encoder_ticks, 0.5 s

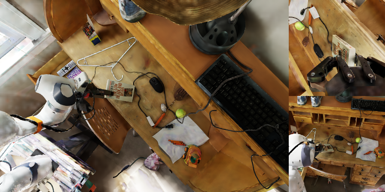R joints 6 22 -7 -129 -81 149 45, 577 -78 267, 33 -56 -76, -36 67 -65, 29. Camera 627 -287 1091, 7 5 -100, 58 -81 0
2118,2302,1969,583,1125,3740,2556,29

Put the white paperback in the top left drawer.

2105,2287,1988,661,1293,3684,2371,0
